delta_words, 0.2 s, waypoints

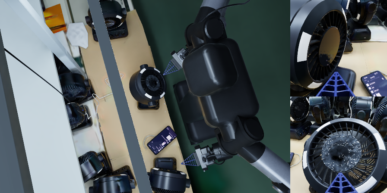R 96 1360 367, -76 23 -60, -63 -7 77, 0. L 180 1404 -62, -93 22 -31, -31 0 95, 0. Camera 1586, 0 98 18, 100 0 0

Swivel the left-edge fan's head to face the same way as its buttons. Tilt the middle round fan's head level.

R right 11 near 20 tipnear 1 ccw 4 tipright 1 L right 0
